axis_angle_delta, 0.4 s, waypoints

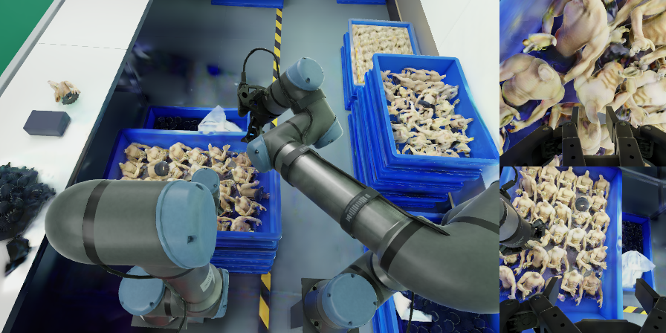R 460 34 870, 15 49 -86, 97 9 23, 87. L 324 151 589, 19 10 -98, 69 69 21, 33. Camera -92 -14 1600, 50 2 -87, 5 -100 0

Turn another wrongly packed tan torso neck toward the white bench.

right position: 0.0 0.0 0.0; gripper: 8.7
left position: 0.2 0.1 -0.8; rotation: -0.81 -0.20 -0.56 0.2; gripper: 3.3
